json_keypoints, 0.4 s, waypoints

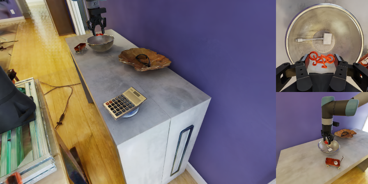R 524 501 114, 0 0 -100, -100 -9 0, 53. Camera 197 -531 436, 39 66 -64, 84 -54 -4
{"arm": {"points": [523.4, 500.6, 234.3, 559.9, 504.2, 114.4, 487.4, 497.7, 114.3]}}

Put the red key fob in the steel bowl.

{"arm": {"points": [522.3, 500.7, 209.1, 553.8, 503.9, 89.2, 491.2, 498.1, 89.1]}}
